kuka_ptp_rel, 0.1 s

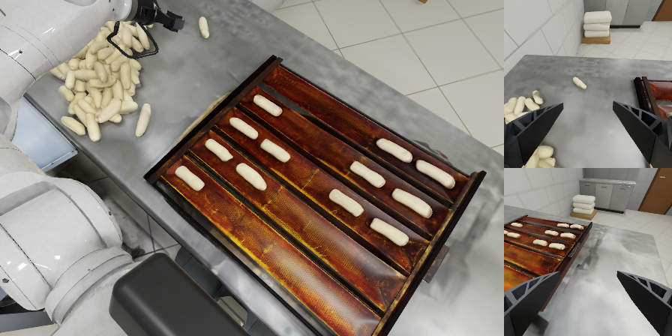R joints 11 56 -6 -129 55 32 47, 259 -418 243, 75 29 -59, 37 -93 1, 89. L joints 113 -7 -116 -82 -78 46 -4, 486 602 209, 69 13 -71, 14 -99 -5, 90. Camera 113 -13 787, 29 25 -92, 65 -76 0

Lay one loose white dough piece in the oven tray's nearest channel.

L: PTP_REL {A1 -3.60, A2 0.51, A3 4.56, A4 0.14, A5 -4.14, A6 -1.22, A7 4.28}
